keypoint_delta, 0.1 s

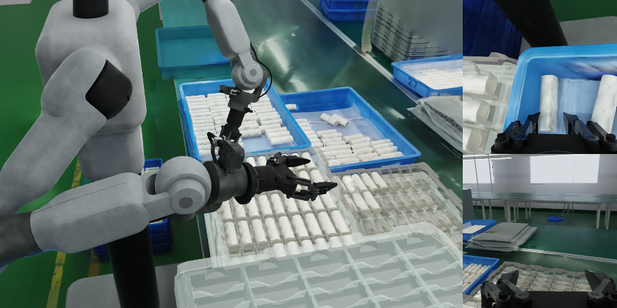R 182 546 726, 86 23 45, 46 0 -89, 89. L -32 832 1172, -32 86 -40, -32 31 90, 33. Camera 926, 0 57 82, 100 0 0

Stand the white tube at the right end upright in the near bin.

L496507501500498499497501506
